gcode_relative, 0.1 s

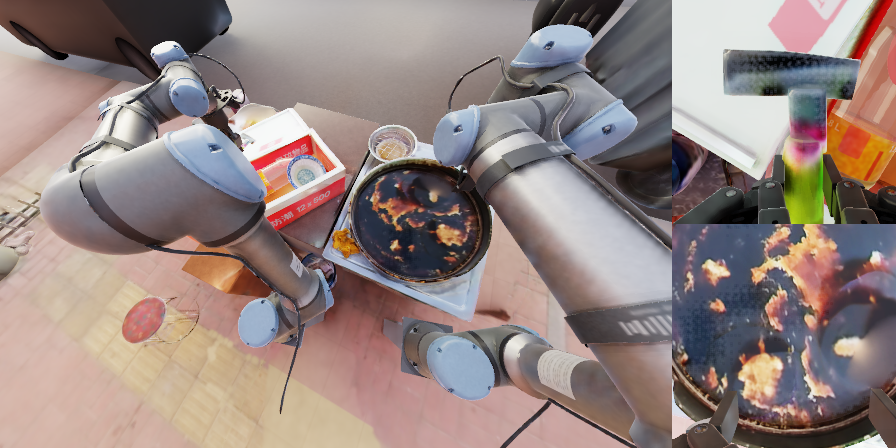R 475 -239 285, 0 0 -100, 100 -2 0, 87. L 575 539 239, 0 0 -100, -39 -92 0, 26. Camera 82 2 767, 38 15 -91, 17 -98 -9

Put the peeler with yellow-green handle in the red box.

T1 G91 G1 X0.0 Y0.0 Z0.0 A0.0 B0.0 C0.0 S87.0
T2 G91 G1 X-0.1 Y-30.4 Z1.1 A0.0 B0.0 C-3.4 S0.2
